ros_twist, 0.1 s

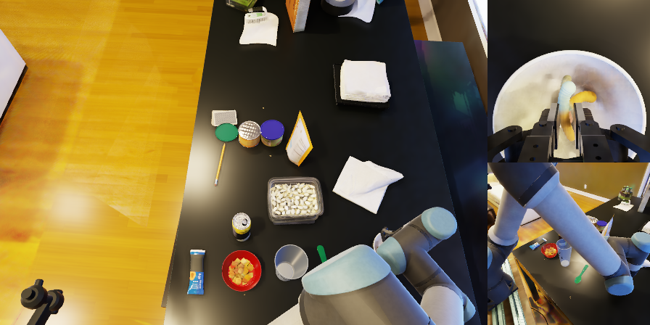R 437 -420 56, 0 1 -100, 66 75 1, 12. Camera 199 46 1116, 46 0 -89, 0 -100 0

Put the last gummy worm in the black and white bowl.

twist: {linear: {x: 0.002, y: 0.000, z: 0.034}, angular: {x: 0.00, y: 0.00, z: 0.00}}
gripper: {position: 0.029}
